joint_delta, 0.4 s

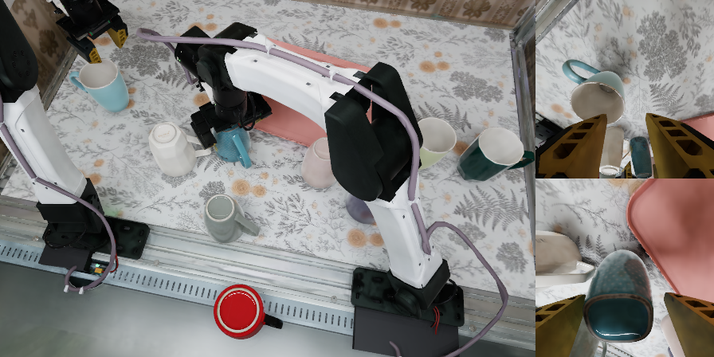R joints 56 127 109 -65 3 15, 249 81 78, 10 8 -99, 68 -73 1, 92. L joints 8 110 97 -77 1 -49, 353 372 135, 0 -1 -100, 87 -49 1, 46. Camera -119 -67 701, 40 8 -91, 20 -98 0

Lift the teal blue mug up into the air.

R500500491526496501501 L501490527470503501501
